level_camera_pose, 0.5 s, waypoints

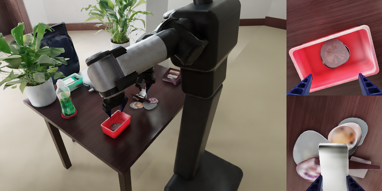R -1 746 992, -7 100 -5, -93 -5 35, 33. L -144 733 786, -11 98 14, 78 0 62, 66. Camera 843, 0 62 79, 100 0 0
R500686498493600495407495535033 L464683447489598514578500562066

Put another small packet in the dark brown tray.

R508690514492598482433508574017
